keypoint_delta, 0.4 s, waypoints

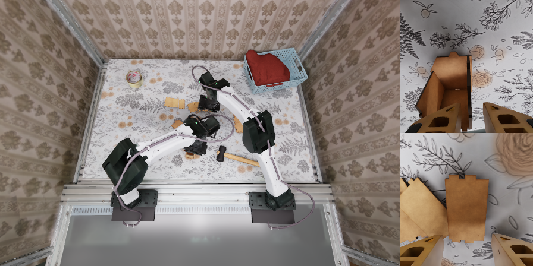R 38 830 424, -19 98 11, 97 20 -11, 39. L -16 785 190, -2 100 -4, 97 1 -23, 19. Camera 850, 1 94 33, 100 -1 0

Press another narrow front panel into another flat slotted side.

R503449483530515454538497502 L460450509504500501496500503
